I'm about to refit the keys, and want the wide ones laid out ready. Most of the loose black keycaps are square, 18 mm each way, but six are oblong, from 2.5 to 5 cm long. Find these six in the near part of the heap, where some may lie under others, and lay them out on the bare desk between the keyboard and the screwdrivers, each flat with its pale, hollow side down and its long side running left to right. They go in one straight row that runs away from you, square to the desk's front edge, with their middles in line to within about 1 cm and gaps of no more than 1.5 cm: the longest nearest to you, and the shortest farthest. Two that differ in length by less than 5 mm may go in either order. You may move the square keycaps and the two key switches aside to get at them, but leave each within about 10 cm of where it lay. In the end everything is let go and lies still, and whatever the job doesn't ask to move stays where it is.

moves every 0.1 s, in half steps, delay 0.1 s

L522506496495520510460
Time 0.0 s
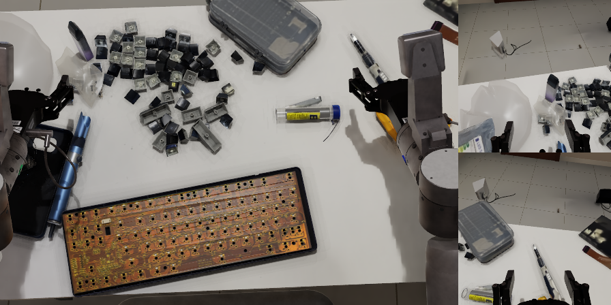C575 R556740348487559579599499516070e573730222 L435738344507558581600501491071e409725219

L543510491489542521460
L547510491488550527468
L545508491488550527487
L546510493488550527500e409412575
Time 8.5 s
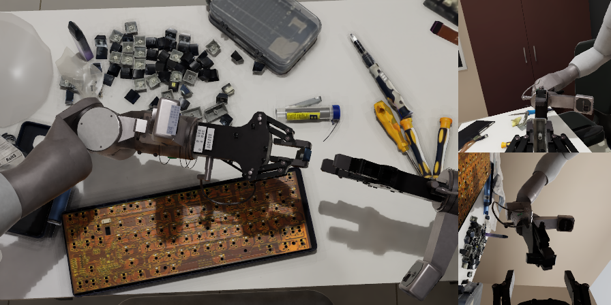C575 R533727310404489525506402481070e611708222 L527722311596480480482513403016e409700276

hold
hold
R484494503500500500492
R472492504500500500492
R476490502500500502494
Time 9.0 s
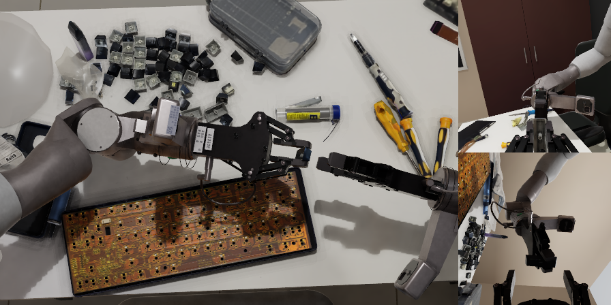C575 R531727311404490525506402481066e610709222 L527722311596480480482513402016e409700276

R480494503e509492511
R482496503e511490515
R482498501
R488498501
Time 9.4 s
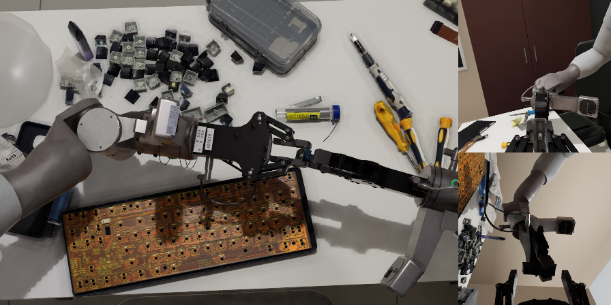C575 R527726312404489525507402481062e610709223 L527722311596480480482513402016e409700276

R490496503
R488498503
R484496503e505496512
R488498503e509492513
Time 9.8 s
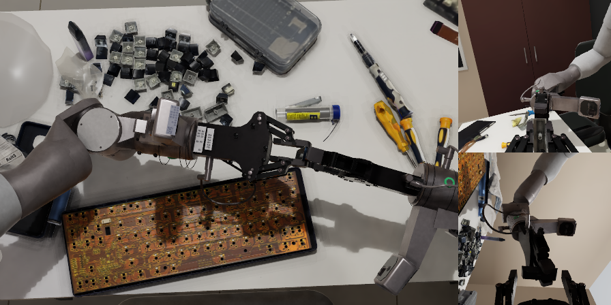C575 R525725312404489525507402481062e610709224 L527722311596480480482513402016e409700276

R494500500
hold
R500500500500500500481
R500500500500500500481
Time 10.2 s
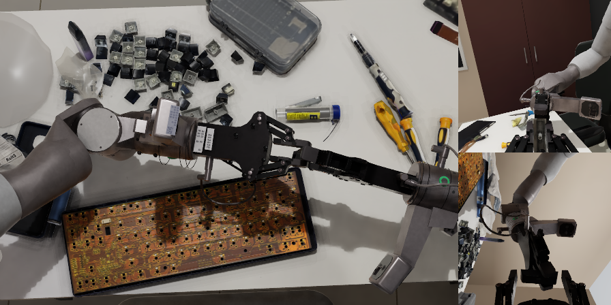C575 R523725312404489525507402481059e611709225 L527722311596480480482513402016e409700276

R500500500500500500488
R500500500500500500493
R500500500500500500493
R500500500500500500493
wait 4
L500500502500500500514
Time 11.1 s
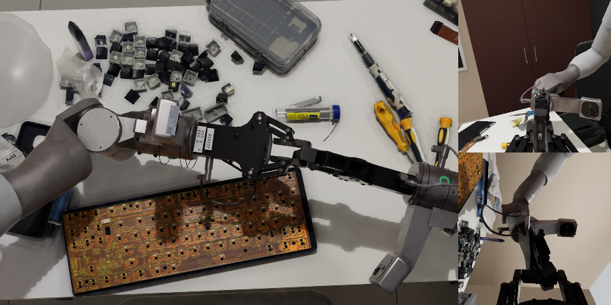C575 R523725312404489525507402481051e611708225 L527722311596480480482513402016e409700276

L500500502500500500509
L500500500500500500505
hold
hold
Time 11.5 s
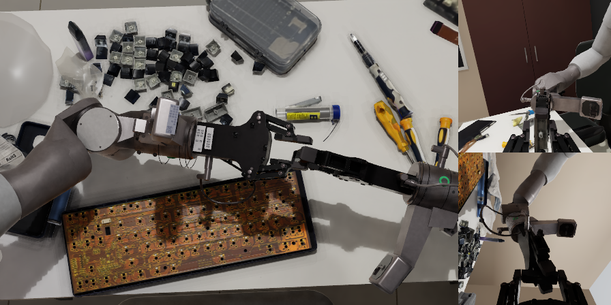C575 R523725312404489525507402481051e611708225 L527722312596480480483513402025e409700276

hold
R527504492496498496490 L488502503
R557510484491498493490 L476504504
R557520482474498478490 L449514516503500508500
R541528481459498465490 L429520521505502516500
R524520476457496463490e563390516 L428522531512504533528
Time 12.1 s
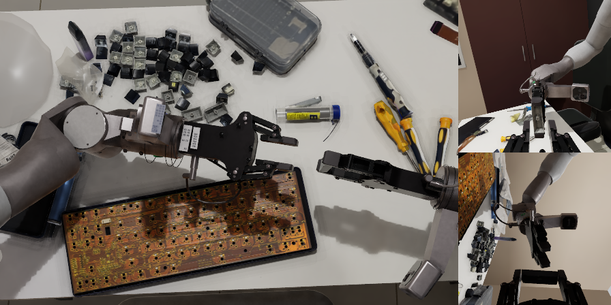C575 R532727310403502525497400495051e617699224 L520724312596483479481513403025e406698275

R518522477455494463490e563374538 L440524532517506547528
R516528473453492459490 L450516534520506551518
R516522477457494459490 L454514531520506553500
R515518481457494461490 L456512529520508553500
